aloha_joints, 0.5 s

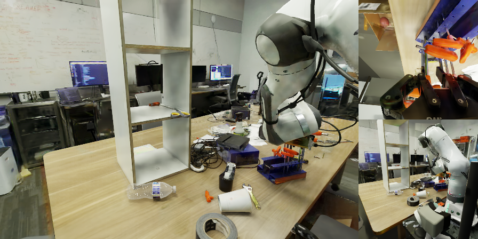R joints 19 41 -58 -136 18 181 40, 397 -468 174, 2 -62 -78, 99 11 -7, 26. Camera 86 453 536, 78 -56 -28, -59 -81 0
[0.336, 0.720, -1.014, -2.376, 0.306, 3.160, 0.691, 0.32]

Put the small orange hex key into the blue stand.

[0.709, 0.624, -1.356, -2.481, 0.298, 2.986, 0.676, 0.32]
